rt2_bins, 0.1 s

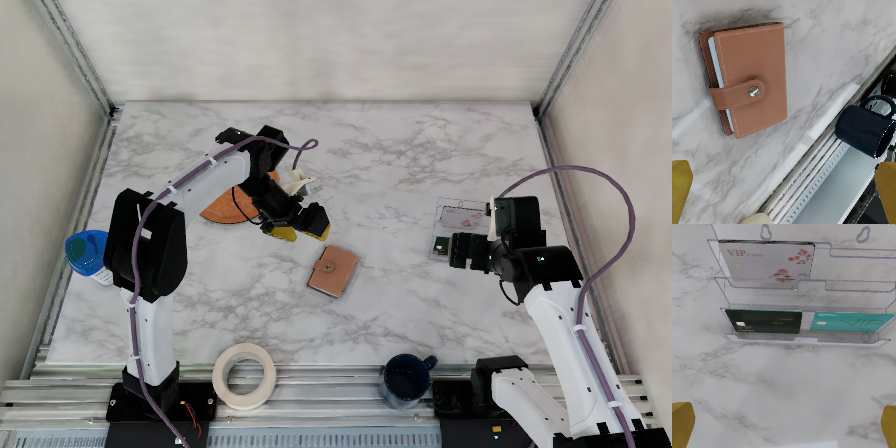R 236 -300 161, 54 -5 -84, -11 -99 -1, 93. L 289 37 121, -33 -58 -74, -36 -65 67, 92. Camera -164 -6 944, 51 -2 -86, -1 -100 1

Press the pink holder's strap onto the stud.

0 128 128 128 128 128 128 0 128 128 128 128 128 128 1
